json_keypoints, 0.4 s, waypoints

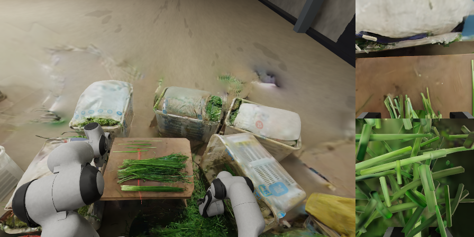R 424 -252 11, -1 1 -100, 14 -99 -1, 19. L 520 461 556, -1 0 -100, 100 0 -1, 60. Camera -57 28 1495, 70 -1 -71, 1 -100 2
{"right": {"points": [425.4, -253.2, 131.0, 421.1, -233.1, 11.2, 426.6, -271.8, 10.9]}, "left": {"points": [520.5, 460.6, 675.5, 559.6, 460.6, 555.3, 480.0, 460.6, 555.8]}}

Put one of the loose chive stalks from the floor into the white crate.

{"right": {"points": [424.4, -252.0, 131.8, 422.2, -240.1, 11.8, 425.7, -265.0, 11.9]}, "left": {"points": [520.6, 461.0, 676.0, 560.2, 461.2, 555.6, 478.9, 461.2, 556.3]}}
